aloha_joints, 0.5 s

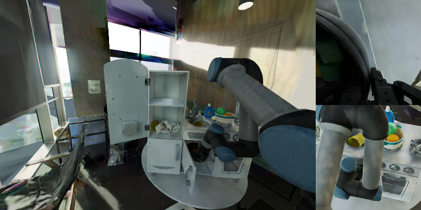R joints -207 -28 130 -211 -80 108, 489 -55 242, 35 1 -94, -68 69 -24, 9. Camera 47 489 765, 87 -44 -22, -45 -89 3
[-3.621, -0.483, 2.278, -3.683, -1.399, 1.882, 0.10]

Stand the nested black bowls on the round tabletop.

[-3.627, -0.458, 2.352, -3.850, -1.399, 1.818, 0.00]
